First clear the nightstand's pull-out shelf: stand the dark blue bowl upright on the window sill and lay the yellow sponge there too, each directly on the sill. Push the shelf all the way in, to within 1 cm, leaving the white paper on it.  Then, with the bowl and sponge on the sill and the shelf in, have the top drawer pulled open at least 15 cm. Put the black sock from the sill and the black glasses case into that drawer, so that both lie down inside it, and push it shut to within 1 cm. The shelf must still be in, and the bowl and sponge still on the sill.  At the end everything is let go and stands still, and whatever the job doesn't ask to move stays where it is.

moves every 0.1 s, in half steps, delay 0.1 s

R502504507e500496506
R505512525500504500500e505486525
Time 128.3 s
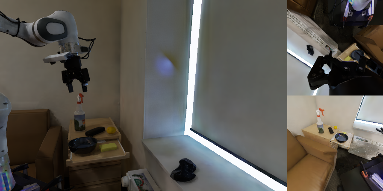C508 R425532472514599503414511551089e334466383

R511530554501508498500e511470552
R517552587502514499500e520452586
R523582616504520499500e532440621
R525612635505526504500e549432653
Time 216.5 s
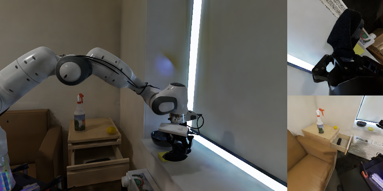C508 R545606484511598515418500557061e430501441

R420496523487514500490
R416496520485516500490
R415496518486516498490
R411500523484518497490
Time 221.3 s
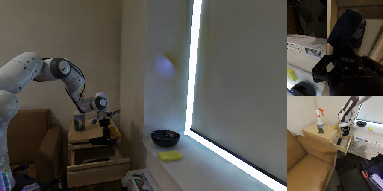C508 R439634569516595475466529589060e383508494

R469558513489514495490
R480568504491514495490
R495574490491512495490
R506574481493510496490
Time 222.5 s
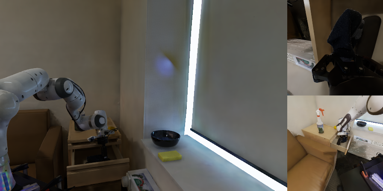C508 R437667563515594469470534589060e385532498

R521554486502504494490
R521544487502504494490
R517526493499504496530
R514510496499504496530
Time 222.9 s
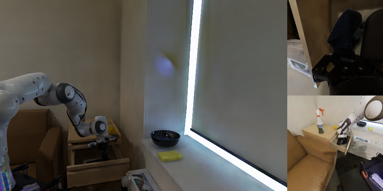C508 R438675561516594470471534589060e386538498

R513498500499504496530
R511494499499504496522
R509494497499504496513
R510494495499506496505
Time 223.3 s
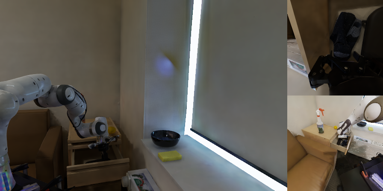C508 R439676562516594470471533590090e386539498

R508496494499504496500
R506496494
R503498497
R499498498
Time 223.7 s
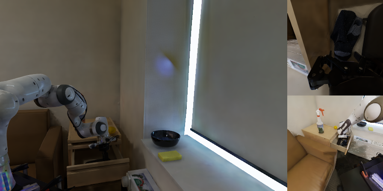C508 R440675561517594470473534590089e386539498

hold
hold
hold
R494470506
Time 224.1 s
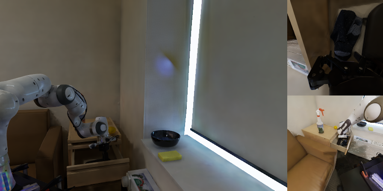C508 R440675561517594470473534590089e386539498

R490444514
R484404526
R475370532
R471360527
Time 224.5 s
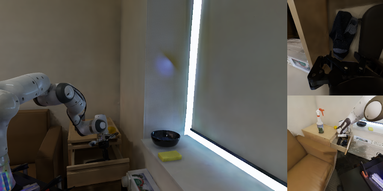C508 R439668567519594472473533590089e384535498

R469364518494502505500
R472384502496502505500
R475402492500502506500
R476420476507502511500
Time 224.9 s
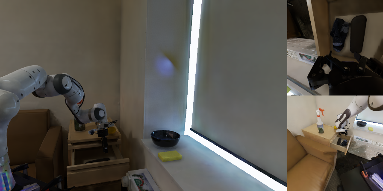C508 R437652572519594472473532591089e382525499

R478430464513502512500
R476444457521500515500
R475454451524498518500
R473456437531496522500
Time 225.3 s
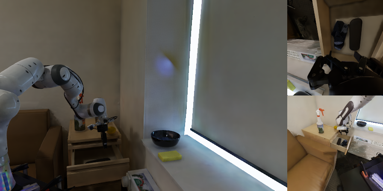C508 R436643570516597479474524593089e382511495

R471454430539494524500
R470446422544492526500
R467438417546492527500
R466432414549492525500
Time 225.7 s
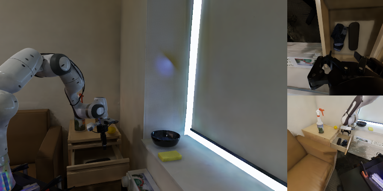C508 R436641564508600496472506596089e387499489

R467430417549492524500
R470430422548492521500
R473432425547490519500
R479440439538492514500
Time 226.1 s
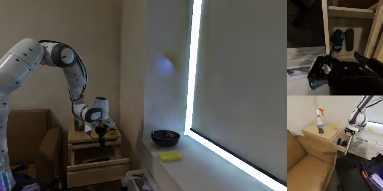C508 R432634552493597522473477594089e400486472

R484448451532492510500
R488460471522492505500
R489470488515494500500
R492476500507494496500
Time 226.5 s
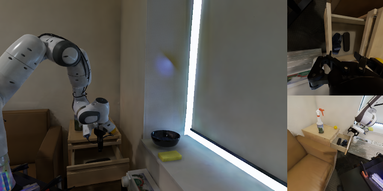C508 R431630545487593533474464590089e409483460

R492478506506494495500
R494478506506494495500
R498478506506496495500
R499480502503496497500
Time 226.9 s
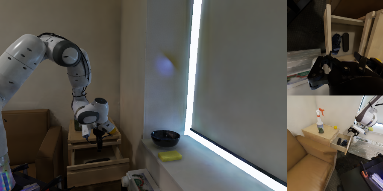C508 R430629546488593535473463589089e409482459

R503486497
R504492495
R501498496
hold
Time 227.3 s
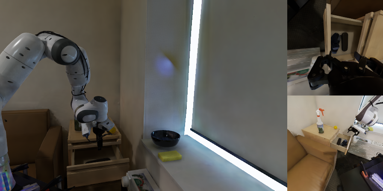C508 R431627546489593535471463588089e409481458

hold
R497502503
R499502504
hold
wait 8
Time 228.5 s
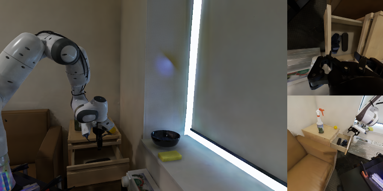C508 R430627546488593535471463588089e409481458

hold
hold
hold
hold
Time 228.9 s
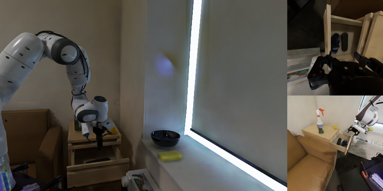C508 R430627546488593535471463588089e409481458

hold
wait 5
R506520479506502502500
R513542458510502503500
R514540460510500501500
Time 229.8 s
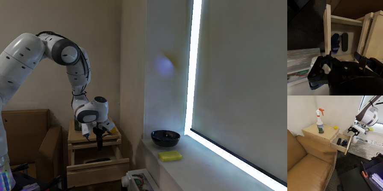C508 R431629545487592536472462588089e411483456

R518552449515500500500
R516556446516498501500
R516560442520498502500
R511544457517498499500
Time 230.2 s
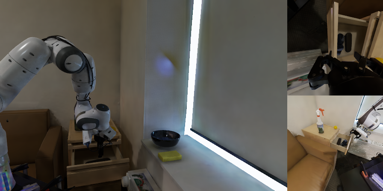C508 R434637536484590540474457587089e421490449

R513546458519498500500
R512546460520498498500
R507536469518496497500
R511540466518498497500
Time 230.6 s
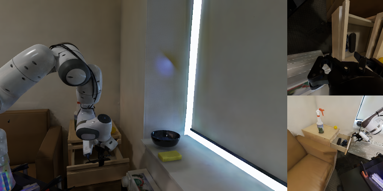C508 R436646528483587545476452584089e430499439

R511542466520498498500
R511550472520498498500
R511556476518498497500
R514564490516498496500
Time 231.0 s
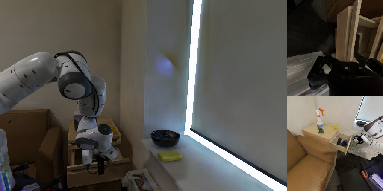C508 R437654521480585549476447581089e436509431

R512570502514500494500
R512578510511500493500
R510584516509500492500
R509584519507498492500
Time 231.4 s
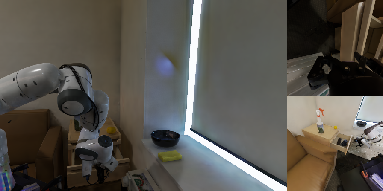C508 R437665520479583552477444580089e439522426

R510582522507498492500
R509566532505498491500
R506550542505498491500
R504528549503498490500
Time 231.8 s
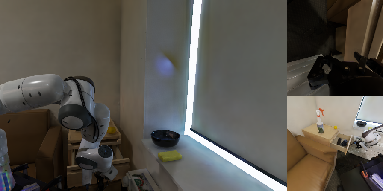C508 R436676521479582554478443579089e440532428

R501512552504498489500
R499502558501498490500
R495496563503500490500
R490494579502502492500
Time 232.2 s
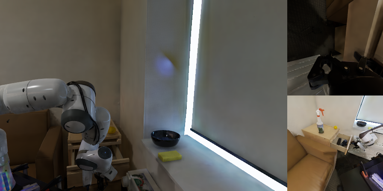C508 R434679528479582553475443578089e439536434

R485492596502504494500
R483492597502504494500
R477490608504504495500
R475490614504506495500
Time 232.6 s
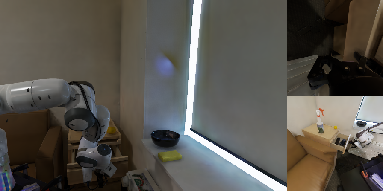C508 R431679537479583552474444578089e437537442

R478490604503506497500
R477490608503506497500
R477490610503506497500
R479490602505506497500
